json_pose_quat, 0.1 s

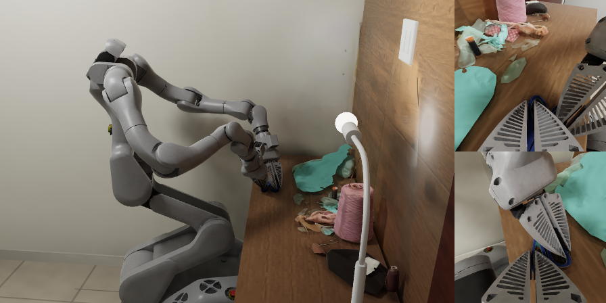R 298 -56 21, 35 53 -77, 83 -55 0, 6. L 358 -71 20, 15 -65 -74, -97 -23 0, 10. Base. Camera -66 -1762 805, 12 93 -34, 99 -12 0
{"right": {"position": [0.298, -0.056, 0.021], "rotation": [0.161, -0.829, -0.445, -0.299], "gripper": 0.006}, "left": {"position": [0.358, -0.071, 0.020], "rotation": [0.224, 0.731, -0.580, 0.280], "gripper": 0.010}, "base": [0.000, 0.000, 0.000]}

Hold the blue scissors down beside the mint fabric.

{"right": {"position": [0.299, -0.056, 0.021], "gripper": 0.000}, "left": {"position": [0.355, -0.070, 0.020], "rotation": [0.232, 0.717, -0.597, 0.275], "gripper": 0.006}}
